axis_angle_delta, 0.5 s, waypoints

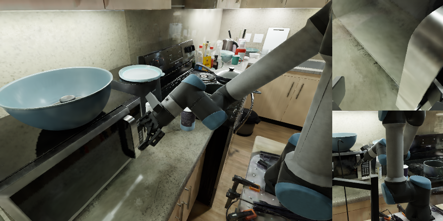R 515 239 133, 46 60 -65, 79 -61 0, 85. Camera 197 555 533, 45 -72 -53, -85 -53 0

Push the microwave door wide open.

position: -3.4 0.6 0.3; rotation: -0.06 -1.00 0.04 0.3; gripper: 8.5
